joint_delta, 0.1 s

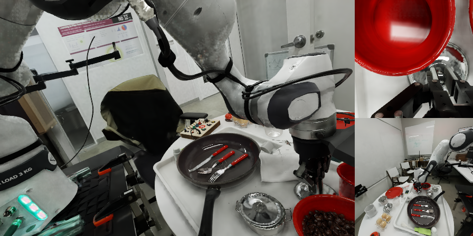R joints -32 64 10 -86 -25 150 -100, 624 -259 30, 1 -6 -100, -100 -7 -1, 16. Camera 241 -483 450, 30 89 -34, 87 -40 -28

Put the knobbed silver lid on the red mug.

R504470501463500505512484
